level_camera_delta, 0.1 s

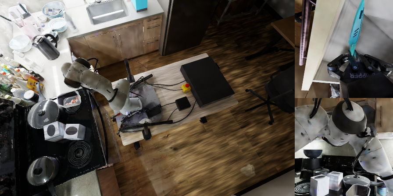R -689 1411 779, -20 98 2, -65 -12 -75, 18. Camera 1254, 0 93 38, 100 0 0

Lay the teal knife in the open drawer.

R488501504501499504482
